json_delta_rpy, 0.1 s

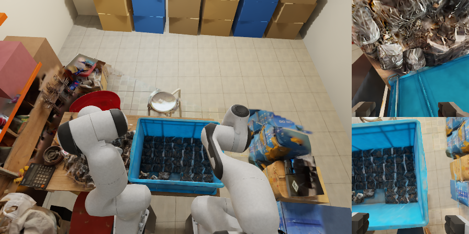R 323 -217 479, 0 2 -100, -5 -100 -2, 78. L 225 348 187, -3 -48 -88, 96 -27 11, 64. Camera -123 -11 1382, 53 3 -85, 11 -99 3

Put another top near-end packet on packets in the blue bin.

{"left": {"position": {"x": -5.6, "y": -0.7, "z": -12.8}, "rotation": {"roll": 0.0, "pitch": 0.1, "yaw": 0.3}, "grip": 0.84}}
